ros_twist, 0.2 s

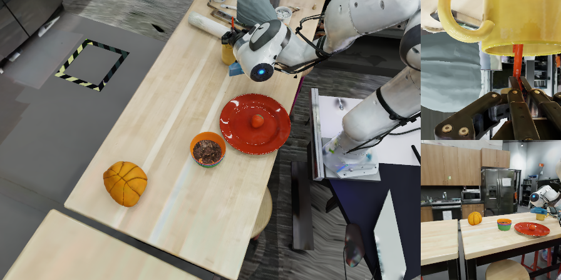R 460 -370 140, 25 -90 -37, 96 27 0, 7. Camera 481 494 904, 4 -45 -89, -100 -7 -1

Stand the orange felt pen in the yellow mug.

twist: {linear: {x: -0.001, y: 0.009, z: -0.050}, angular: {x: 0.00, y: 0.00, z: 0.00}}
gripper: {position: 0.000}
